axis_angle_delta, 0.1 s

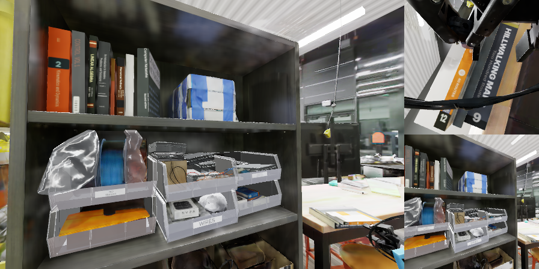R 526 222 25, 46 89 -2, 29 -17 -94, 49. Camera -534 89 446, 61 79 3, 79 -61 0

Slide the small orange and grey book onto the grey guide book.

position: 2.2 2.3 0.1; rotation: 0.25 -0.23 -0.94 1.6; gripper: 4.8
